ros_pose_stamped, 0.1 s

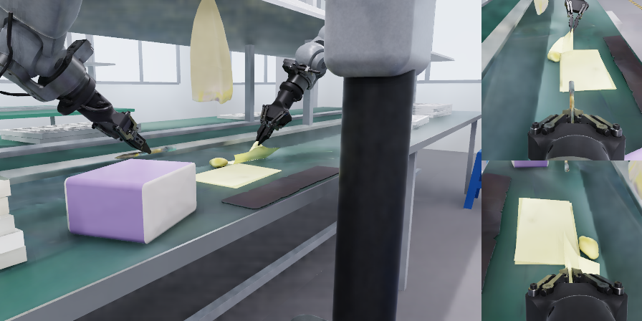R 350 -114 62, 19 61 -77, 98 -5 21, 9. L 369 259 85, -2 -76 -65, -100 3 0, 7. Camera -262 771 210, 59 -78 -18, -80 -60 0
right_pose: {position: {x: 0.3499, y: -0.1141, z: 0.0616}, orientation: {x: -0.656, y: -0.672, z: -0.305, w: 0.156}}
right_gripper: {position: 0.0086}
left_pose: {position: {x: 0.3692, y: 0.2586, z: 0.0849}, orientation: {x: 0.630, y: -0.653, z: 0.294, w: 0.301}}
left_gripper: {position: 0.0072}

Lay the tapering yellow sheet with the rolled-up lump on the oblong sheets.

right_pose: {position: {x: 0.3490, y: -0.0488, z: 0.0616}, orientation: {x: -0.643, y: -0.682, z: -0.307, w: 0.164}}
right_gripper: {position: 0.0000}
left_pose: {position: {x: 0.3689, y: 0.2586, z: 0.0849}, orientation: {x: 0.630, y: -0.653, z: 0.294, w: 0.301}}
left_gripper: {position: 0.0000}
